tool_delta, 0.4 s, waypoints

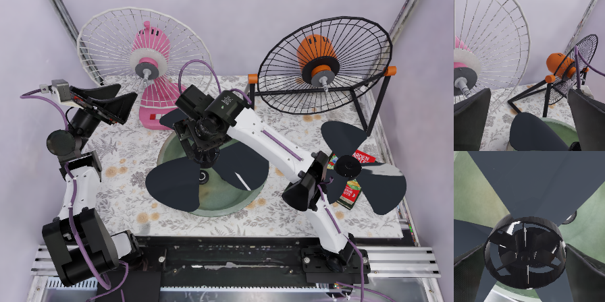R -74 742 443, -29 90 33, 86 10 50, 83. L -273 578 519, 53 -37 77, 67 -37 -64, 87. Camera 966, -1 86 51, 100 1 0

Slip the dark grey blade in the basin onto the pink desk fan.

R537523404543525512459 L500501500501499501500
